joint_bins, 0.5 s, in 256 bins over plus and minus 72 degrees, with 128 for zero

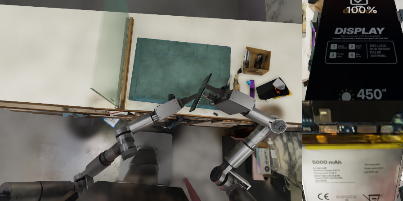R joints 107 -91 -57 -97 83 101 21, 427 -224 401, 40 92 0, 0 0 -100, 72. L joints -76 -114 153 -109 7 34 -72, 388 -174 396, 51 -86 -1, 0 -2 100, 80. Camera 250 -24 997, 20 1 -98, 8 -100 0

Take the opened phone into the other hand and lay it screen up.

128 128 128 128 128 128 128 97 123 129 130 135 135 124 117 126
